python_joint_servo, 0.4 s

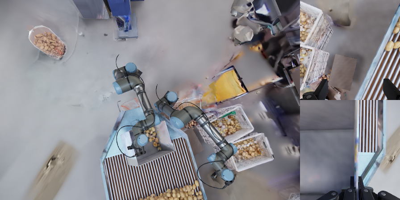R joints -32 -126 -37 -96 65 0, 622 249 410, 47 -8 -88, 71 -55 43, 6. L joints -17 -119 -51 -86 92 -6, 346 958 383, 7 27 -96, 98 -20 1, 88. Camera 363 248 1761, -13 -9 -99, -59 81 0
right.servo_j([-0.565, -2.203, -0.650, -1.678, 1.128, 0.005])
right.gripper.move(0.006)
left.servo_j([-0.300, -2.079, -0.886, -1.494, 1.599, -0.101])
left.gripper.move(0.088)

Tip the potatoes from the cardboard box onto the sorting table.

right.servo_j([-0.617, -2.215, -0.661, -1.639, 1.197, -0.039])
right.gripper.move(0.000)
